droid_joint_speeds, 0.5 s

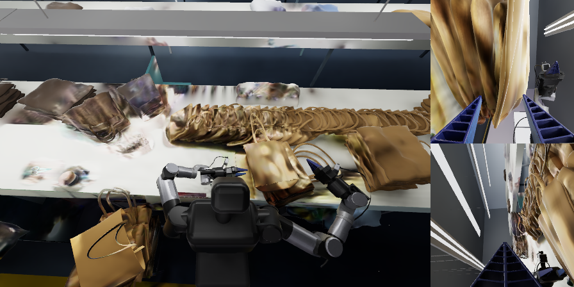R joints 33 -67 -55 -81 -159 71 -75, 323 -505 367, 88 48 -4, -6 2 -100, 0. L joints -82 42 -101 -97 71 -30 -2, 345 -173 154, 15 -99 -8, -1 -8 100, 60. Camera -128 27 1292, 53 1 -85, -1 -100 -1

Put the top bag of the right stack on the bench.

[0.00, 0.00, 0.00, 0.00, 0.00, 0.00, 0.00, 1.00, 0.00, -0.21, 0.05, 0.30, -0.19, -0.05, -0.18, 0.46]
